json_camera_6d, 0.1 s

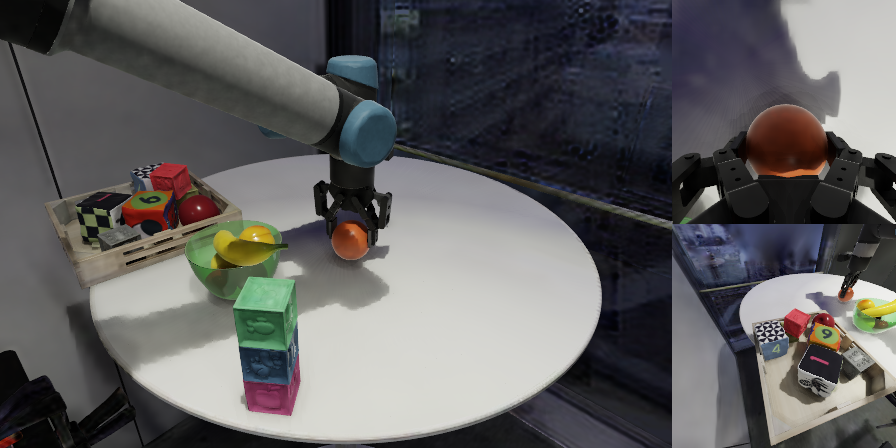R 28 21 825, 1 88 48, 90 20 -38, 65. Camera 461, -1 -88 -48
{"arm": {"position": [0.028, 0.021, 0.825], "rotation": [0.428, -0.437, 0.791, 0.904, 0.196, -0.380], "gripper": 0.065}}

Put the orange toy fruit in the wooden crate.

{"arm": {"position": [0.029, 0.014, 0.821], "rotation": [0.428, -0.436, 0.791, 0.904, 0.197, -0.380], "gripper": 0.025}}
